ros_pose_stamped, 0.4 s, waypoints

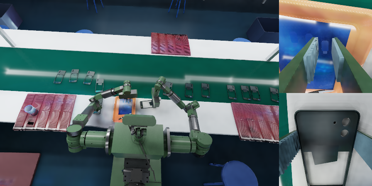R 418 -128 14, 0 0 -100, -99 -17 0, 74. L 423 105 31, -1 0 -100, 14 -99 0, 19. Camera -193 2 1247, 50 1 -87, 5 -100 2
right_pose: {position: {x: 0.4185, y: -0.1282, z: 0.0135}, orientation: {x: 0.765, y: -0.644, z: 0.002, w: 0.001}}
right_gripper: {position: 0.0739}
left_pose: {position: {x: 0.4231, y: 0.1053, z: 0.0307}, orientation: {x: -0.998, y: -0.070, z: 0.003, w: 0.001}}
left_gripper: {position: 0.0192}

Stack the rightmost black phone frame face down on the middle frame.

right_pose: {position: {x: 0.4186, y: -0.1285, z: 0.0226}, orientation: {x: 0.766, y: -0.643, z: 0.001, w: 0.003}}
right_gripper: {position: 0.0581}
left_pose: {position: {x: 0.4243, y: 0.1041, z: 0.0465}, orientation: {x: -0.997, y: -0.071, z: 0.002, w: -0.001}}
left_gripper: {position: 0.0195}
